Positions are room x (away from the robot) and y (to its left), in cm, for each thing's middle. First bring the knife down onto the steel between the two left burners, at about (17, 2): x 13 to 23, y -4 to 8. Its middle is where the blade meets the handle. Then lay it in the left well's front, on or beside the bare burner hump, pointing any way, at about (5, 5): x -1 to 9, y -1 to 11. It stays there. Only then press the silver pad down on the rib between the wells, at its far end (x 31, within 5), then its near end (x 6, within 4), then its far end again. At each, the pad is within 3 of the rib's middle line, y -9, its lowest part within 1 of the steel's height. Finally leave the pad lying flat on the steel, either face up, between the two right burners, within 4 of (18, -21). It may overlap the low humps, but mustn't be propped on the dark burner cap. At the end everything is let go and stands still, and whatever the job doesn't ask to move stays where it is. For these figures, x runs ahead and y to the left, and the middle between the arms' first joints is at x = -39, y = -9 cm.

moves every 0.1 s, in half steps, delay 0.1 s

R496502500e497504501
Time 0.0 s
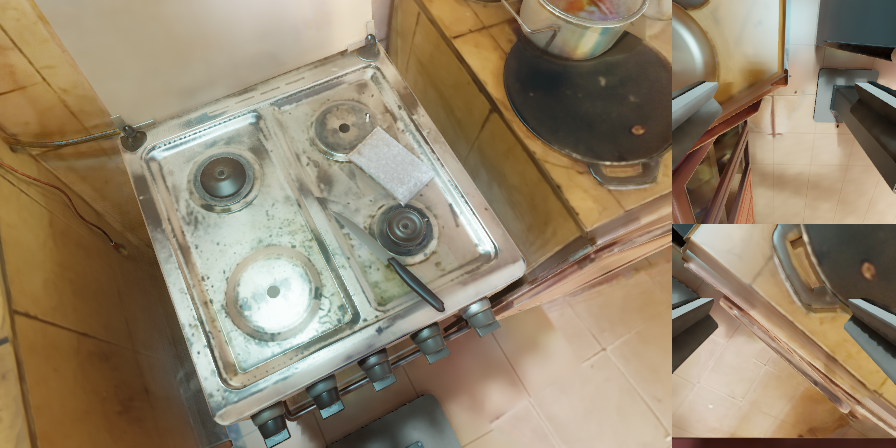C568 R624638324490595529543478587083e680594308 L411639221501600499589500546083e388591180

R476506504499504506500e486512502
R455514505497506510500e475524501
R434526504497508512500e460534501
R414532503496510513500e445544500
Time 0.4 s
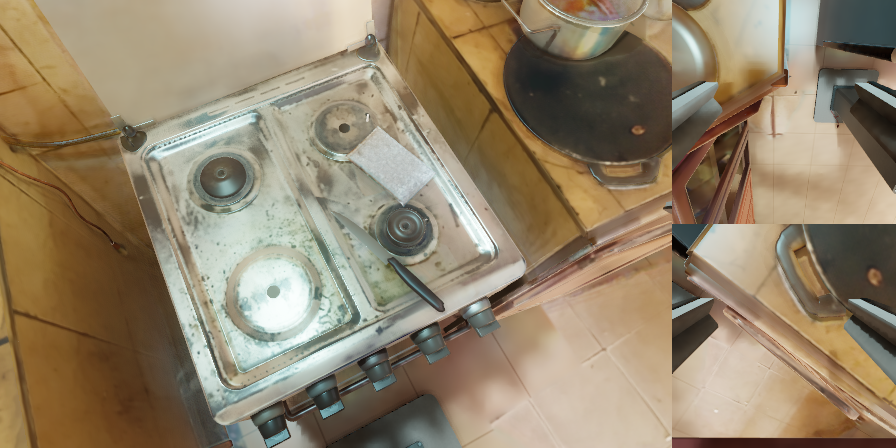C568 R618642325488595528548481585083e675598308 L411639221501600499589500546083e388591180

R400538501494512517500e434552495
R386542496496512518500e426558487
R379546488496514518500e416560480
R371548482496514518500e408558474
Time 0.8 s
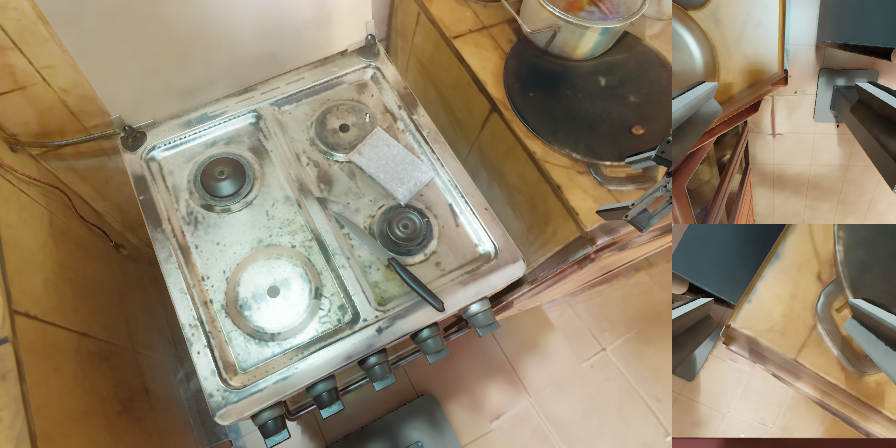C568 R597651325480594528559489580083e662609305 L411639221501600499589500546083e388591180

R366548473497512516500e404556465
R366544464498512514500e398552458
R365536457500510513500e395546450
R367530449503508512500e399540443
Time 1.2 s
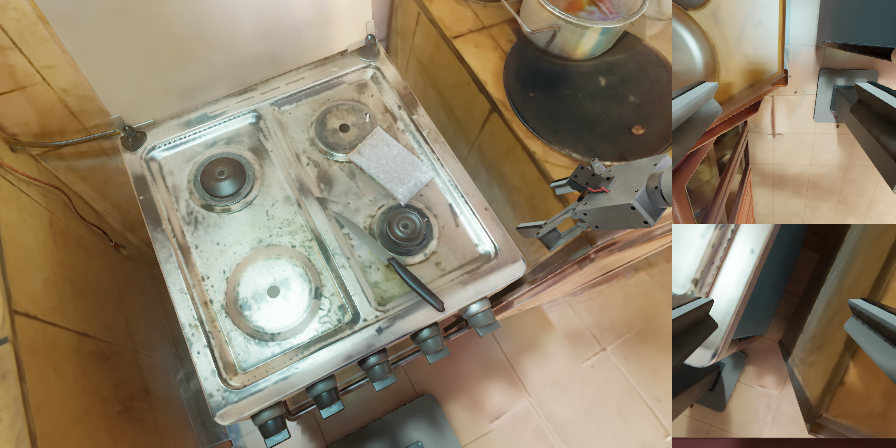C568 R571661320473592529567496574083e643619297 L411639221501600499589500546083e388591180

R370520442505508513500e404532436
R378510439506506514500e410526433
R385500438507504512500e418518432
R396492439508502511500e426512433
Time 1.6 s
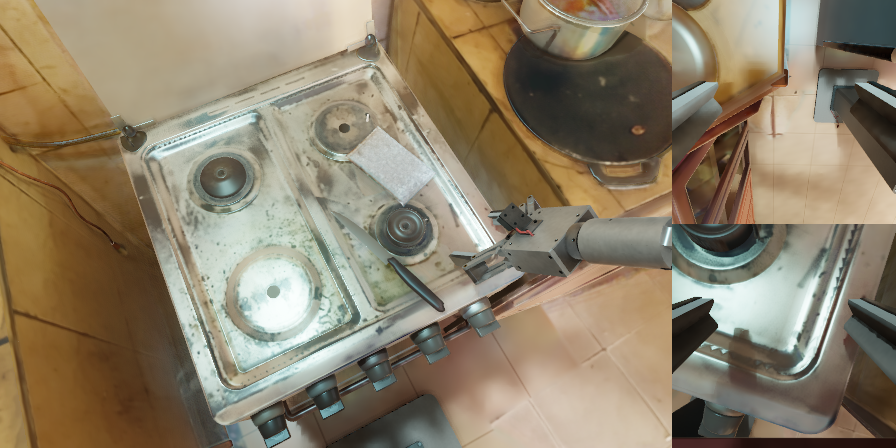C568 R547664309468588536572498569083e626625285 L411639221501600499589500546083e388591180

R408482442510500511500e437506437
R421478447509500513500e451502445
R438478454508500511500e462500455
R454482467505500507500e470498466
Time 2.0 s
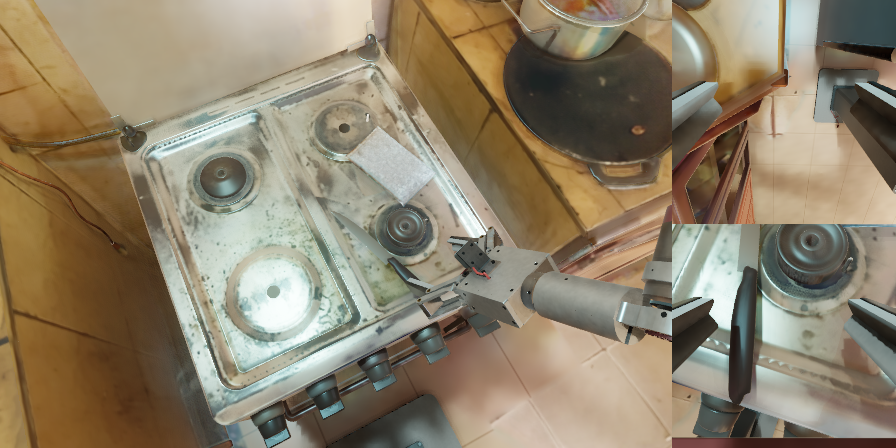C568 R532660299461582542573499569083e616626274 L411639221501600499589500546083e388591180

R472488480e481498480
R486492491e493498492
R494496499
R497498501
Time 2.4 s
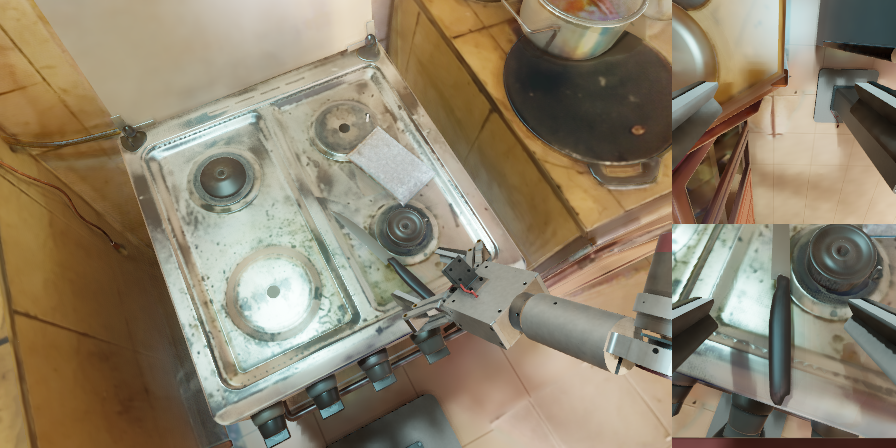C568 R528659296460581542573500569083e613626270 L411639221501600499589500546083e388591180

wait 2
R496498503
R495508502502498501460
R494518504502498501460
R496522505500500500470
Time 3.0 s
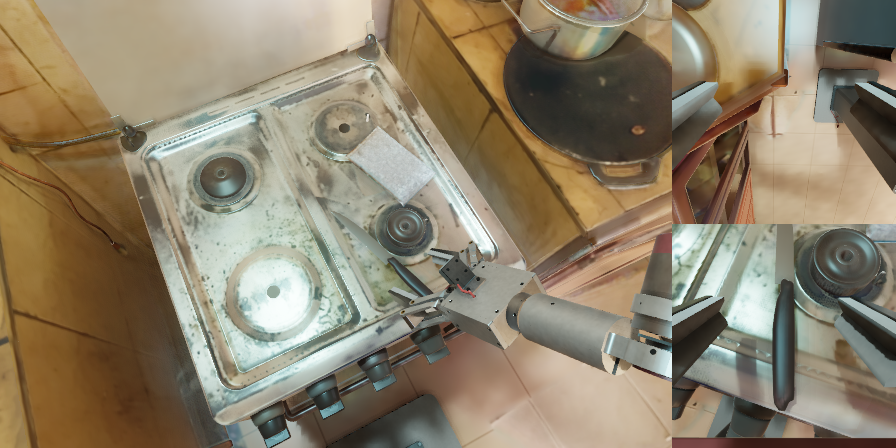C568 R527660296459581543572500570054e613626270 L411639221501600499589500546083e388591180

R496520503500500500489
R497512501
R499512502
R499512502
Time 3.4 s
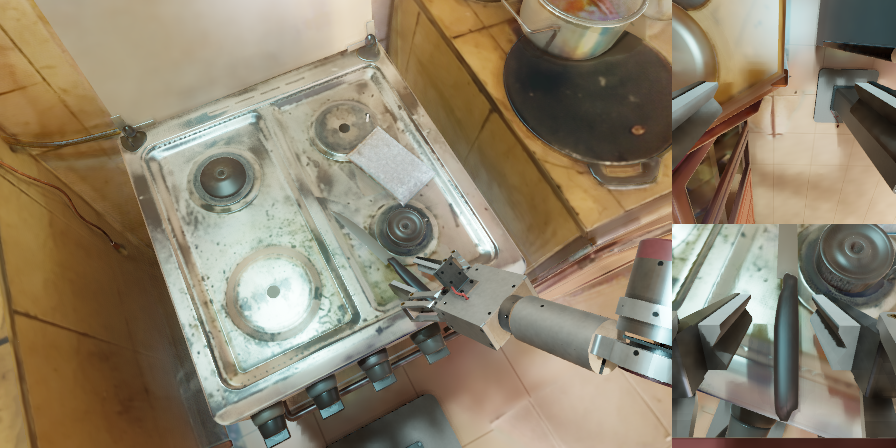C568 R526663296459580543572500570043e615627270 L411639221501600499589500546083e388591180

R500510500500500500492
R500506500500500500492e503498512
R500502500500500500461e500498513
R501498503500500500465
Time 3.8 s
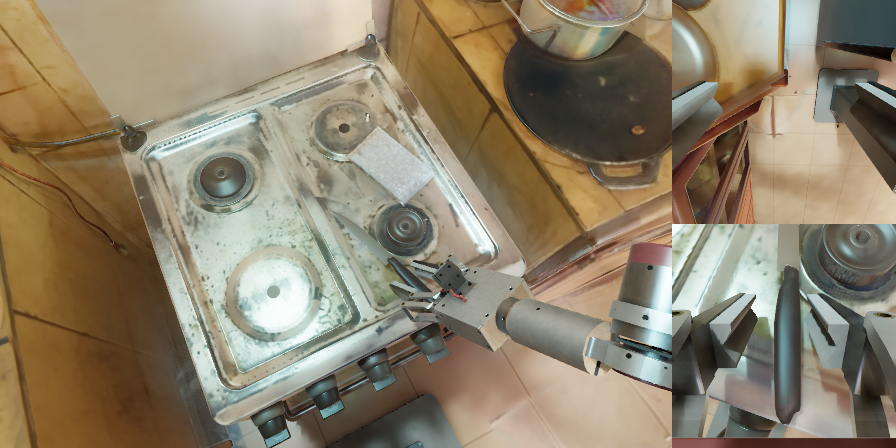C568 R526665296459580543572500570023e615627271 L411639221501600499589500546083e388591180

R499500502500500500478
R499500502500500500484
R500500500500500500484
R500500500500500500484
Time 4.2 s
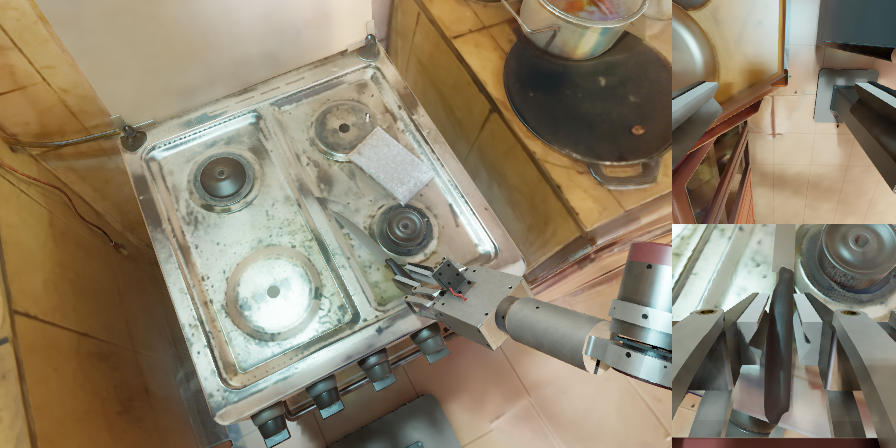C568 R526665296459580543572500570017e615627271 L411639221501600499589500546083e388591180

R500488500
R500476500
R498470499
R498470499
R498478499
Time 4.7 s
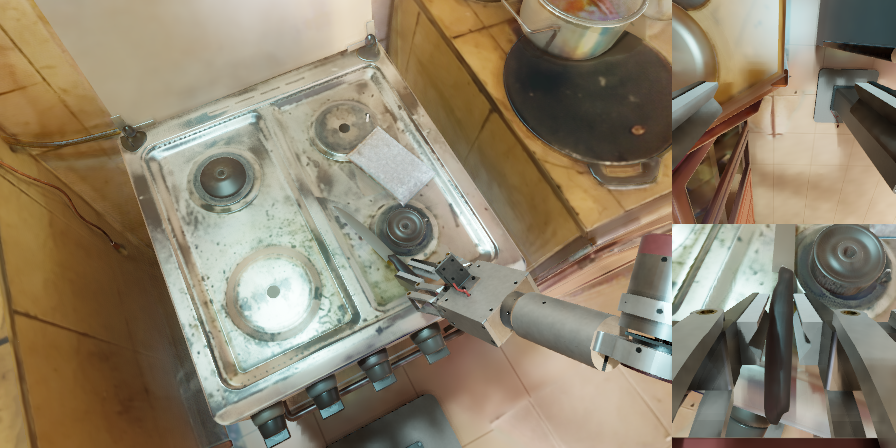C568 R527660297459581543572499569017e613626272 L411639221501600499589500546083e388591180

R499490502
R500498500
hold
hold
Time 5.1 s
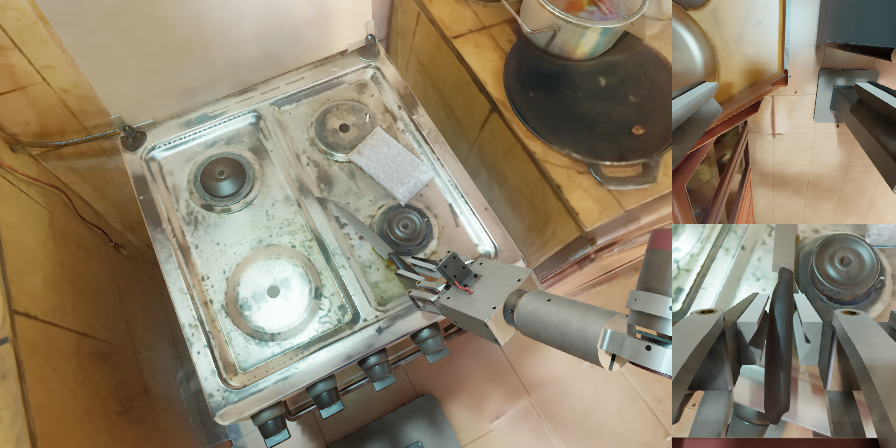C568 R527659297459581543572500569017e612625273 L411639221501600499589500546083e388591180

R488500503500494500490
R477498507500490500490
R473498509500488500490
R472498508500486500490
R472500508500488500490
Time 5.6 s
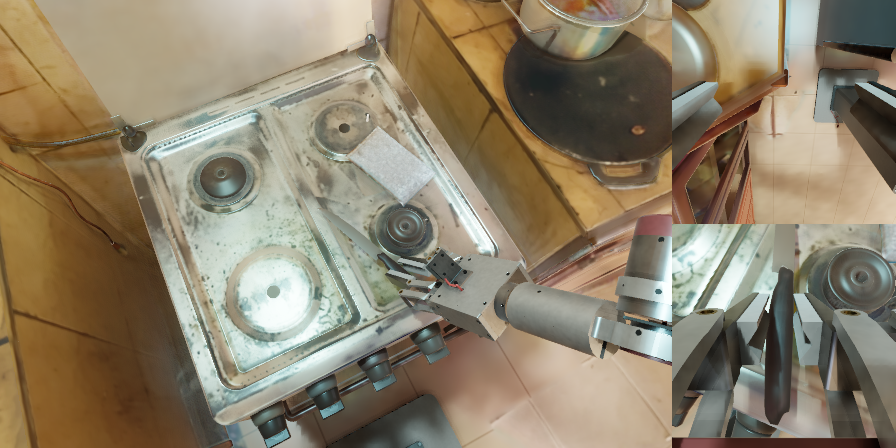C568 R521659297456581539565499576017e611624275 L411639221501600499589500546083e388591180

R481500507500492500490
R481498507498492499490
R474498508498488499490
R472498508500486500490
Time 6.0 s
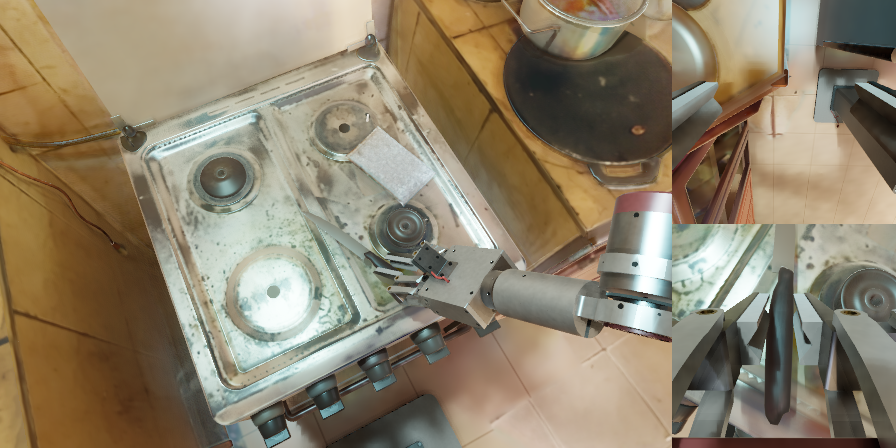C568 R516659299453581534559500581017e610622278 L411639221501600499589500546083e388591180

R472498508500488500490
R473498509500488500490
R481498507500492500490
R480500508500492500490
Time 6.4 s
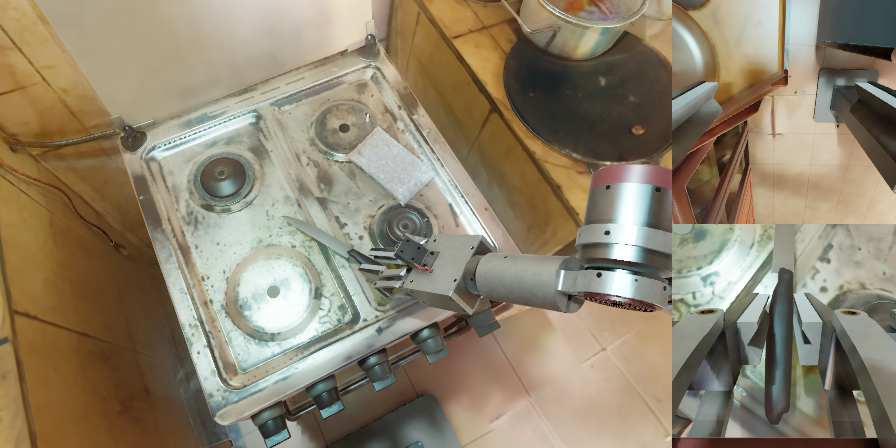C568 R511659300451582531552499585017e608620281 L411639221501600499589500546083e388591180

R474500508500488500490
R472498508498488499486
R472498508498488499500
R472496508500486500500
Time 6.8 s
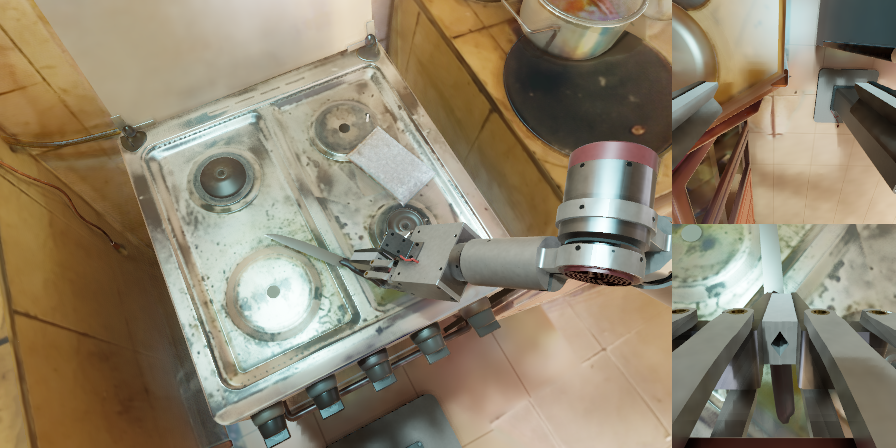C568 R506659302449582525544499590000e607618283 L411639221501600499589500546083e388591180

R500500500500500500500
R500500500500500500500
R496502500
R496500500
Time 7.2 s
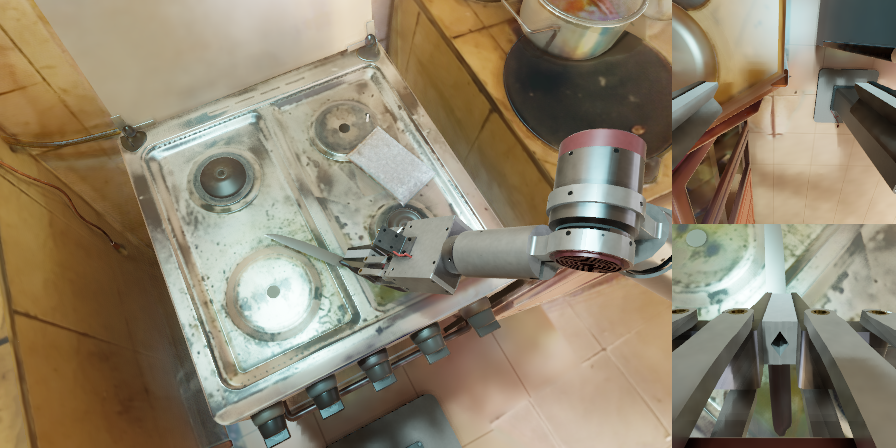C568 R505659302448582524541499591000e607617284 L411639221501600499589500546083e388591180

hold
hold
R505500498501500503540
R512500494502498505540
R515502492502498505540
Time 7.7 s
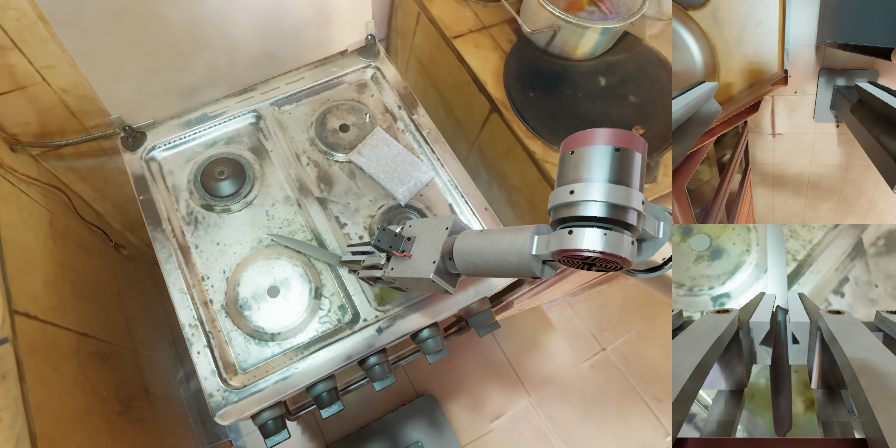C568 R505658302446581524541499591027e608618284 L411639221501600499589500546083e388591180

R514504494503500504523
R512504494501500503509
R510504494500498504500
R509502495
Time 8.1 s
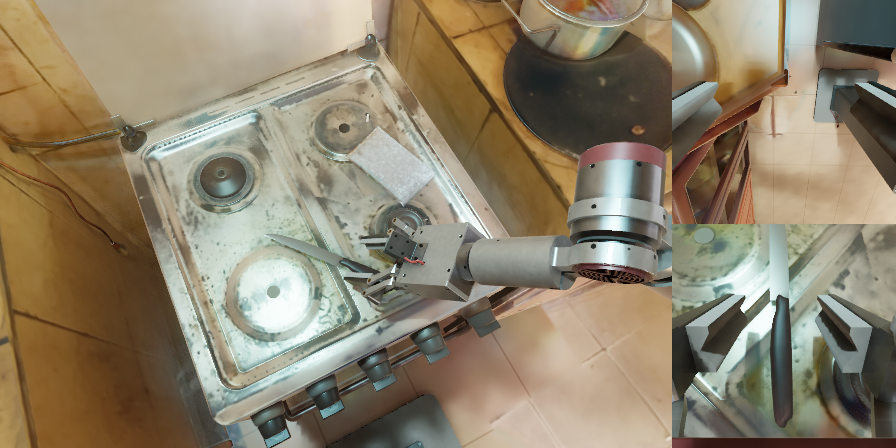C568 R507658300444579525540500592050e612621283 L411639221501600499589500546083e388591180

R508502497
R506502496501500503500
R506502496
R508504497501498503500
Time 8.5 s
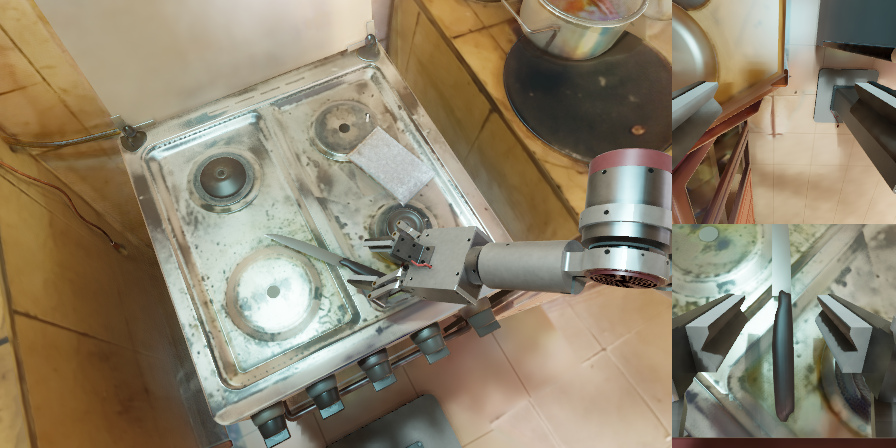C568 R509659299442578525539500592050e615622283 L411639221501600499589500546083e388591180

R506502496
R506502496
R504500495502500501500
R504500497
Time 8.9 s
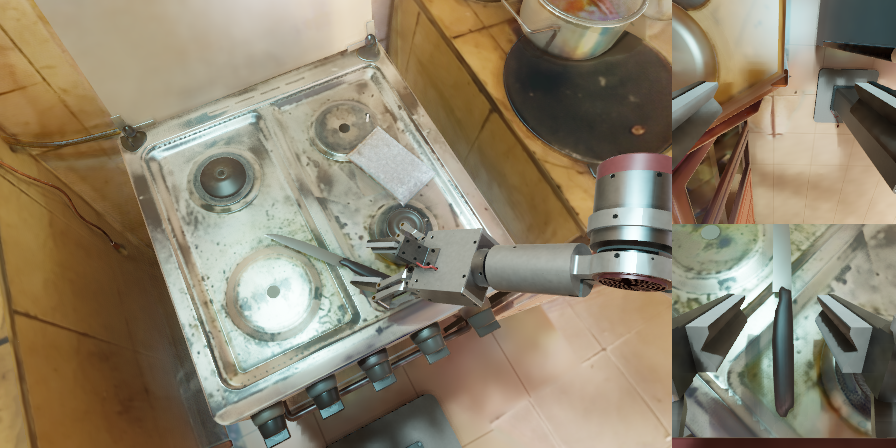C568 R509658299441577525539500592050e617623283 L411639221501600499589500546083e388591180

R505502498501500503500
R505502498
R506504496
R504502497501498503500
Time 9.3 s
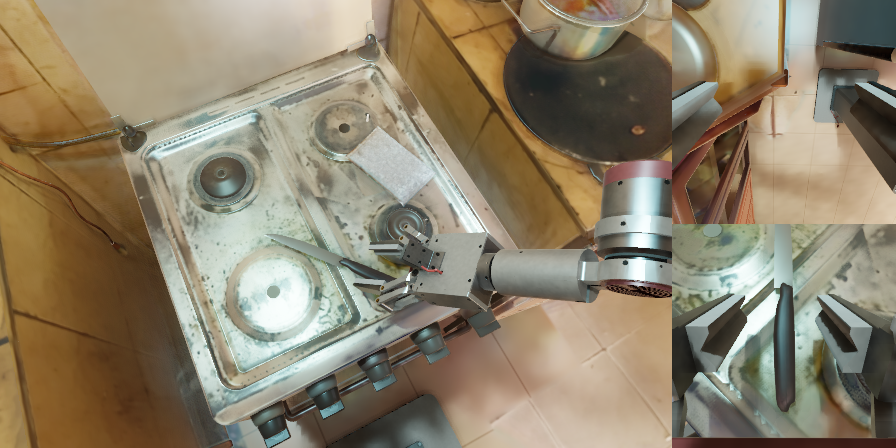C568 R510659298440576525539500592050e619624282 L411639221501600499589500546083e388591180

R505502498
R507502499
R505500498
R504500497
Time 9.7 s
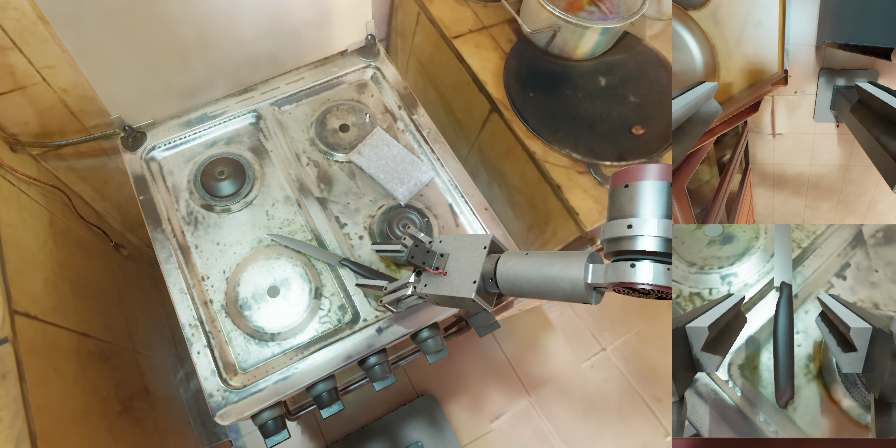C568 R511658298438575525538500593050e620625282 L411639221501600499589500546083e388591180

hold
hold
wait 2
R503512499503500504493
R505522498502498505493
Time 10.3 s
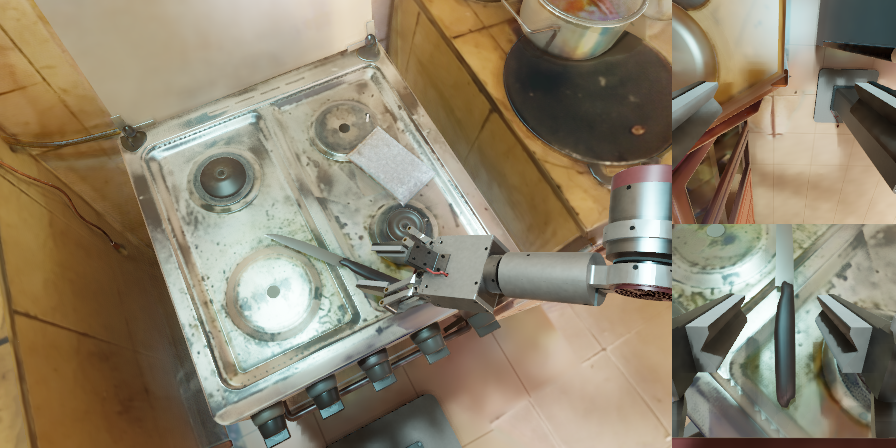C568 R511659297438574526538500593048e622626282 L411639221501600499589500546083e388591180

R510530498502498505495
R509526500
R509524500501498503500
R506518501500498504500
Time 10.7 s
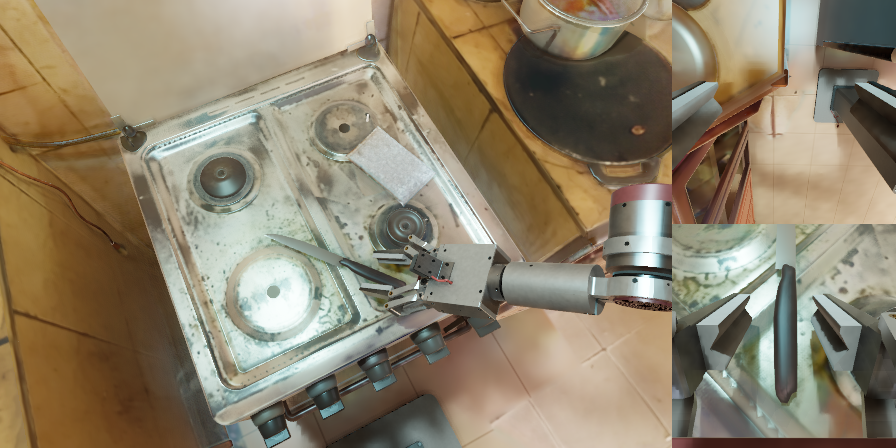C568 R513664297435571526537500593043e628628280 L411639221501600499589500546083e388591180

R506518501
R503518499
R501510498501500498491
R500504500501500498491
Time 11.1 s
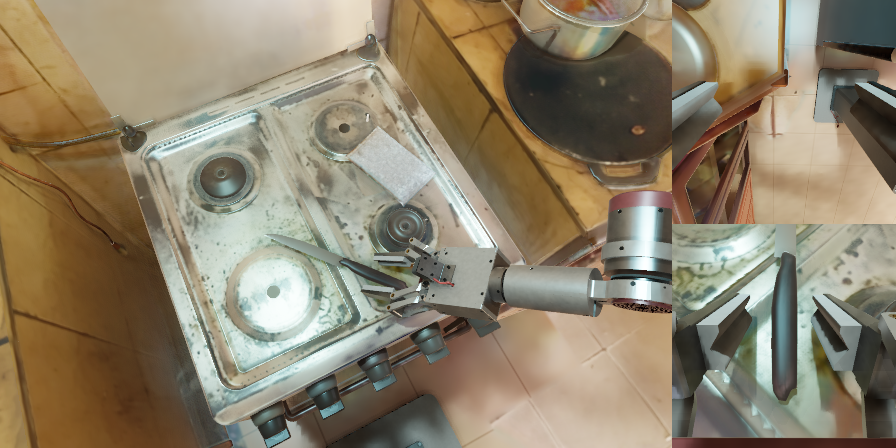C568 R513667297434571525536500593041e631629280 L411639221501600499589500546083e388591180

R500502500500500500460
R500502500500500500465
R500500500500500500478
R500500500500500500484
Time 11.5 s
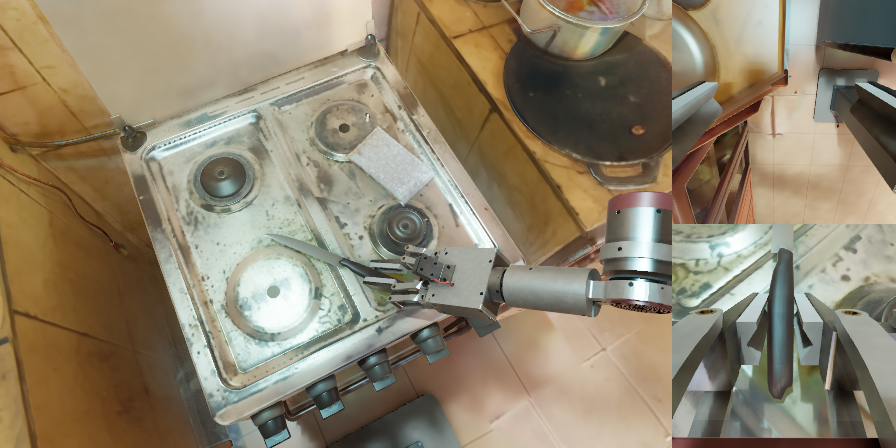C568 R513667298434571526536500593018e631629280 L411639221501600499589500546083e388591180

R500500500500500500484
R500500500500500500484
R500488500
R500476500
R500470500
R498470499
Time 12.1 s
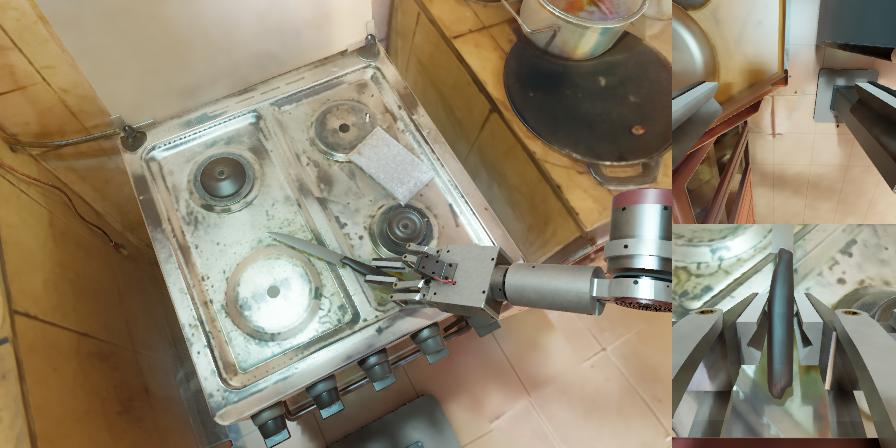C568 R514664298435571526537500593018e630628280 L411639221501600499589500546083e388591180

R497478501
R497488501
R500496500
hold
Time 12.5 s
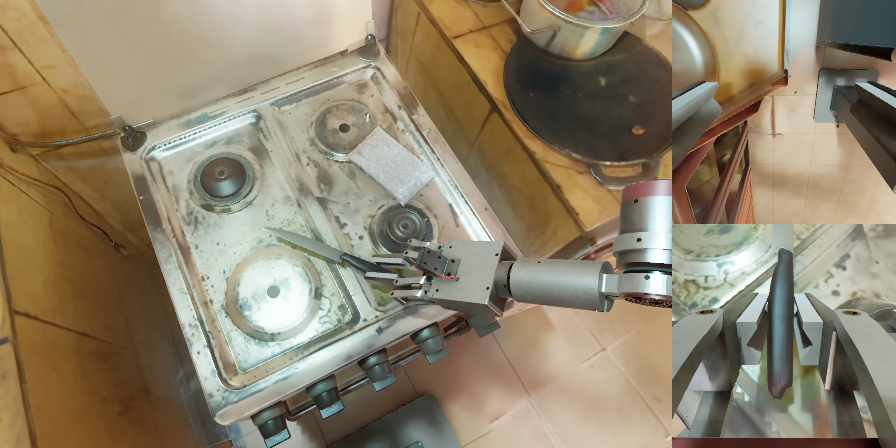C568 R514661298435571526536500593018e628628281 L411639221501600499589500546083e388591180

hold
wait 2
R489500504499498497490
R478498509498496495490
R471494510498494495490
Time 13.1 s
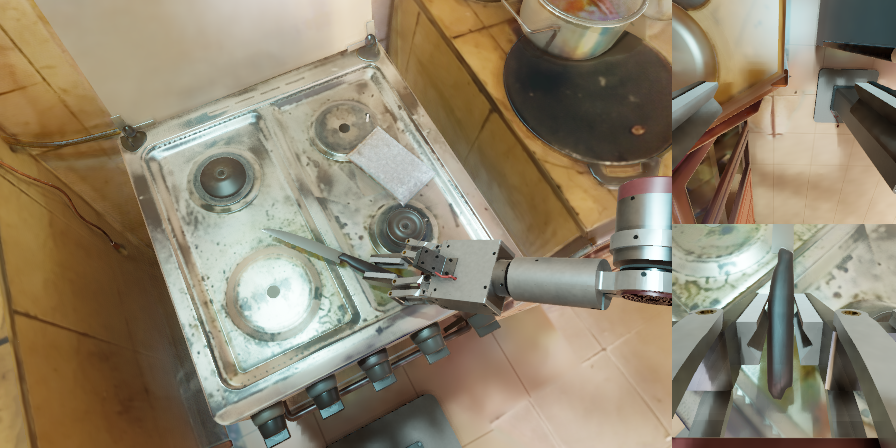C568 R512661298436573524535500594018e625626282 L411639221501600499589500546083e388591180

R471494510498494495490
R472494511498494495490
R479494507
R479494507499496497490
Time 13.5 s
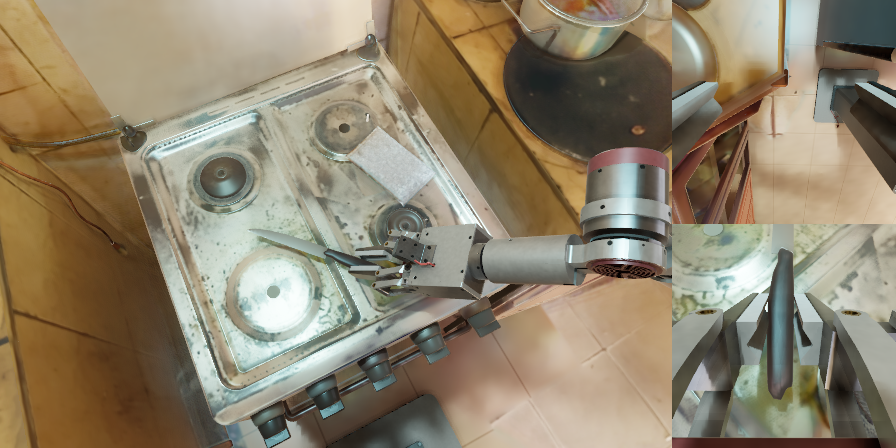C568 R507661301438575521532500595017e619623285 L411639221501600499589500546083e388591180

R476496508498496495490
R472494508499496493490
R471494510499494493490
R471492510498494495490
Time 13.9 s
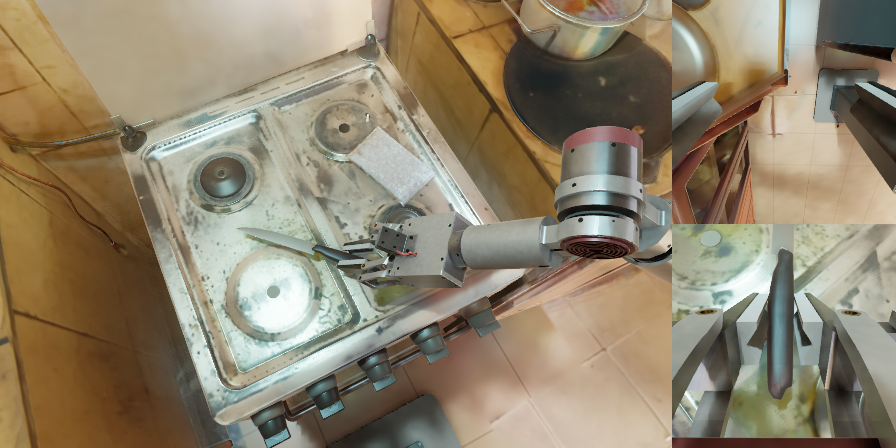C568 R502660303441578518528499596017e613619287 L411639221501600499589500546083e388591180

R479494507
R479496507499498497490
R478502509
R472500511501496498490e474488490
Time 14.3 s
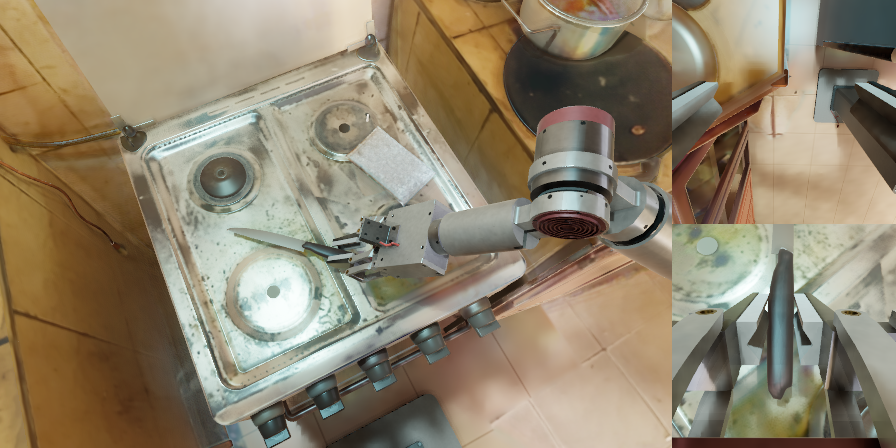C568 R498660305443580516527500596017e607615288 L411639221501600499589500546083e388591180

R472502511e470488488
R472500511496498498490
R474500512
R483498507501498498490
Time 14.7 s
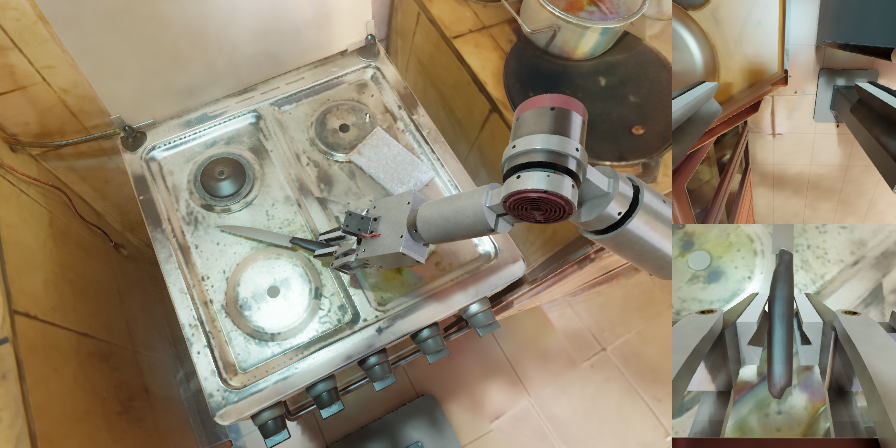C568 R493661308444581514525500597017e602612287 L411639221501600499589500546083e388591180

R481500507
R477500511499498497490e470482488
R474500512e467478486
R472500508497498496490
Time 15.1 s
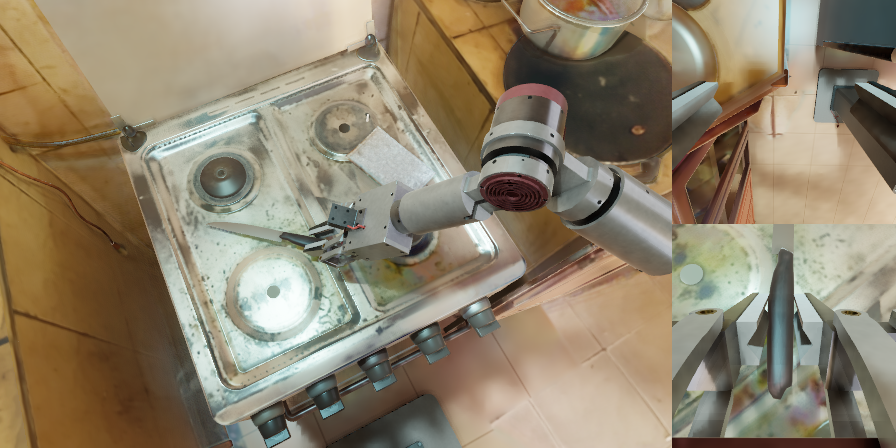C568 R489662310445582514523500597017e597608287 L411639221501600499589500546083e388591180

R472502511
R472498513501498498490
R483498507
R490506506
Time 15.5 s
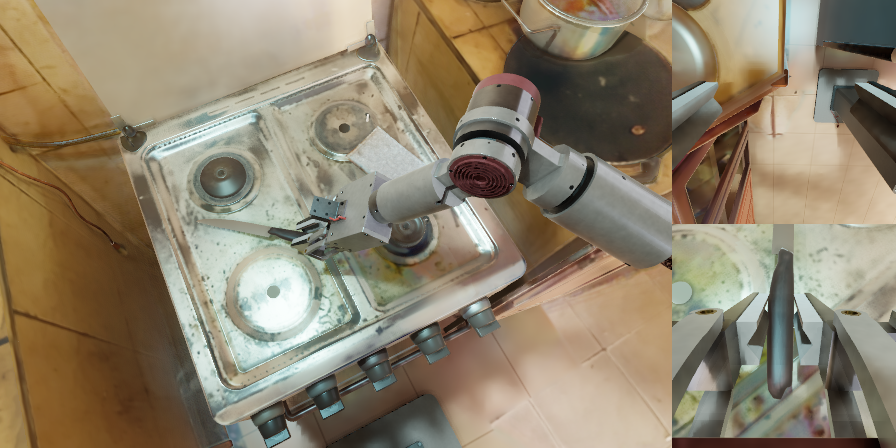C568 R484663312447584513522499597017e593604287 L411639221501600499589500546083e388591180

R496520509
R499518506
R500512500e498506486
R501510498e497506483
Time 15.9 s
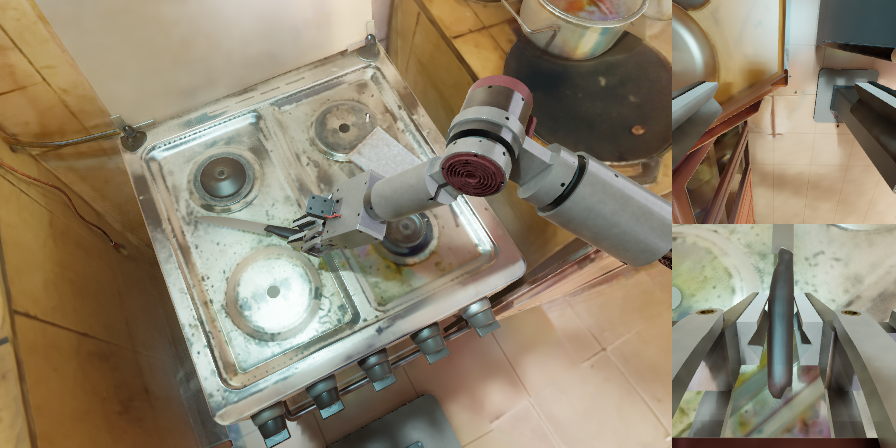C568 R483665314446583513522499598017e592603286 L411639221501600499589500546083e388591180

R503510490
R502504487
R501502485
R502500483
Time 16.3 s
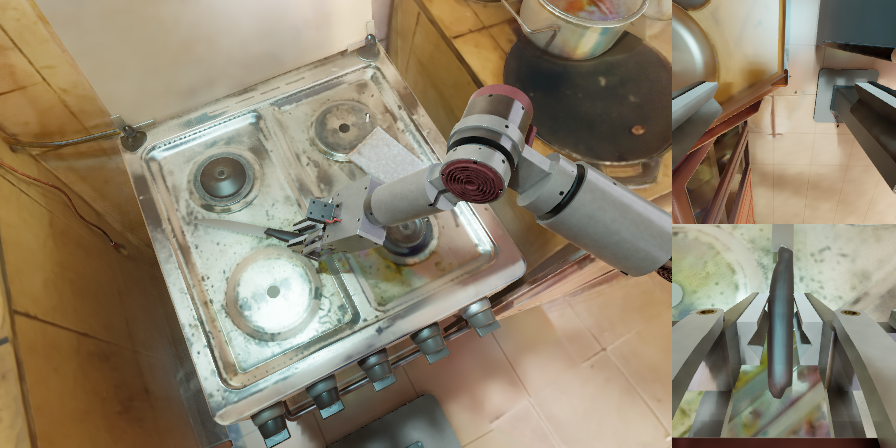C568 R483666312446583513522499598017e592605284 L411639221501600499589500546083e388591180

R504496478
R503490475
R502492481
R502494481499504502490
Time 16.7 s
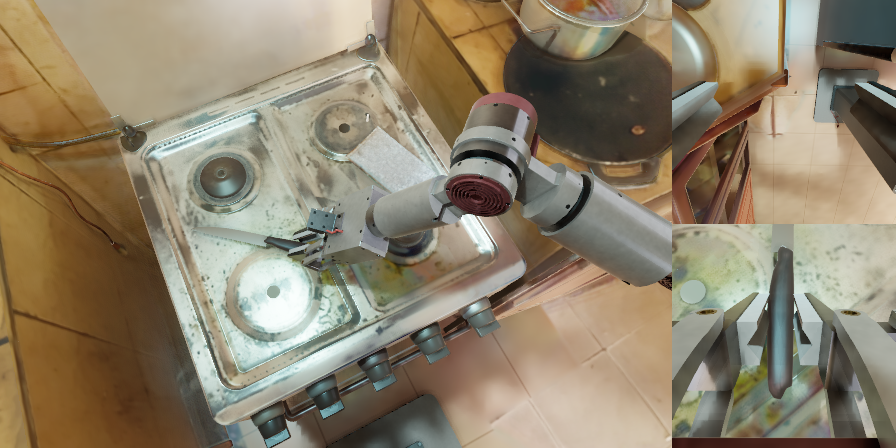C568 R484664307446583513522499598017e593607282 L411639221501600499589500546083e388591180

R503496475499508502490
R505498471500508500490
R503496470502508501490e500516469
R503496470502510501490e500516469
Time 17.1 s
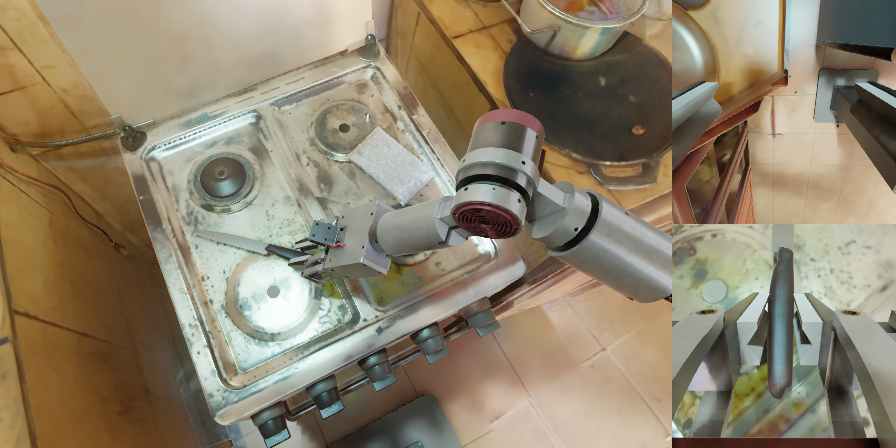C568 R484663303446582517528499596017e593609278 L411639221501600499589500546083e388591180

R503498466499510502490
R503496475500506500490
R503500475500506500490
R500502471
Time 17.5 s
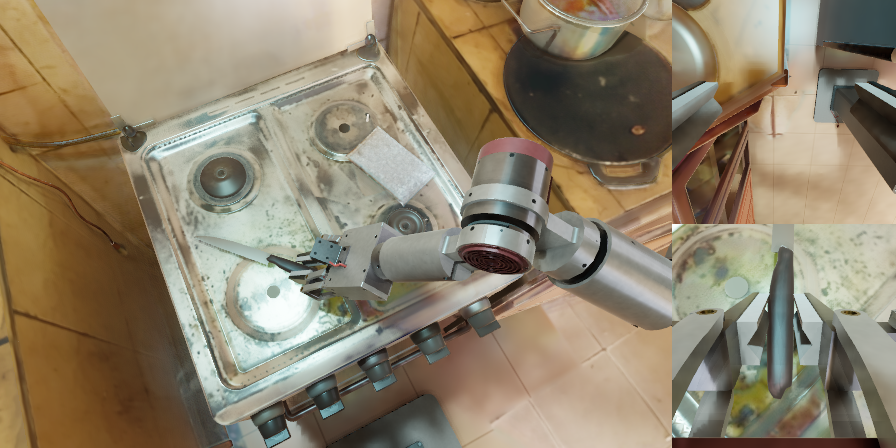C568 R485662297447582520535500594017e593611274 L411639221501600499589500546083e388591180

R502504468500504500490
R501502470500506500490
R502502472
R502502472500504500490e500502496
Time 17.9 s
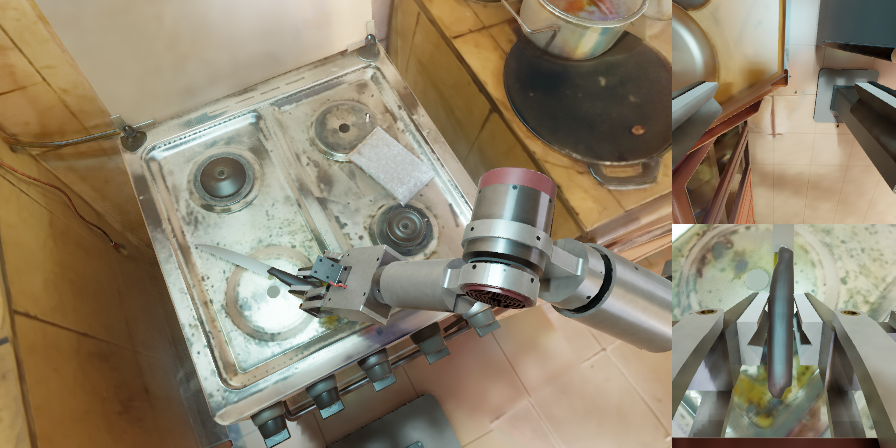C568 R485663291447582522538500593017e592612270 L411639221501600499589500546083e388591180

R502502472e499500497
R500500471503504499490
R500500471
R501502470500502500490
